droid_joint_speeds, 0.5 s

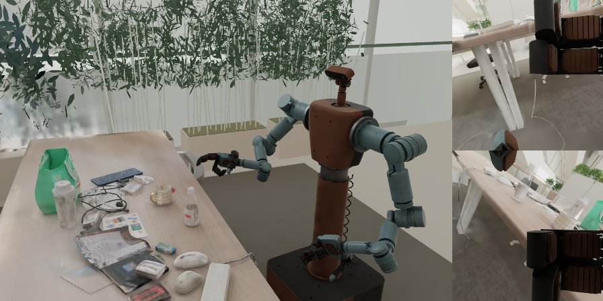R joints 129 -70 -2 77 -53 -99 -14, 518 -293 119, 53 69 -49, -73 67 14, 145, tips -79 -43 124, -126 -204 91, -100 -217 86, -14 -82 61, 5 -92 52. L joints -81 -75 -124 77 -77 -106 -1, 364 363 -104, 82 33 -47, 33 -94 -9, 147, tips -81 47 121, -118 210 87, -92 222 82, -12 82 61, 8 92 53. Torso joints 54. Base. Camera 1327 1428 927, -42 -84 -34, -89 45 0

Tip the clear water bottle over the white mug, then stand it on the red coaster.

[0.00, 0.00, 0.00, 0.00, 0.00, 0.00, 0.00, 0.00, 0.000, 0.000, 0.000, 0.000, 0.000, 0.000, 0.000, 0.000, 0.000, 0.000, 0.000, 0.000, 0.000, 0.000, 0.000, 0.00, 0.00, 0.00, 0.00, 0.00, 0.00, 0.00, 0.00, 0.000, 0.000, 0.000, 0.000, 0.000, 0.000, 0.000, 0.000, 0.000, 0.000, 0.000, 0.000, 0.000, 0.000, 0.000, 0.000, 0.048, 0.020, 0.048]
